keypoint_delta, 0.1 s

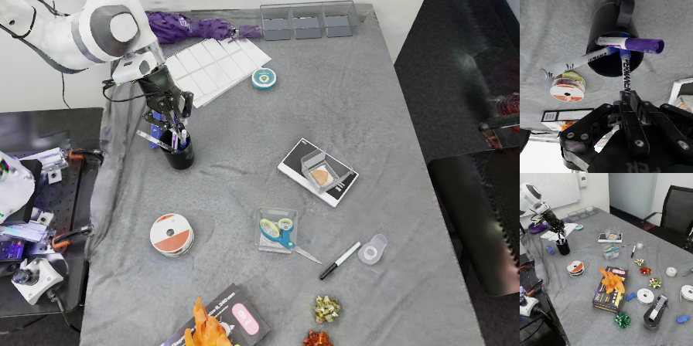R -192 737 481, 31 83 -47, 83 0 55, 11. Camera 894, 0 89 45, 100 0 0

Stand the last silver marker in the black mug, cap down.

R500500500506500504494500495
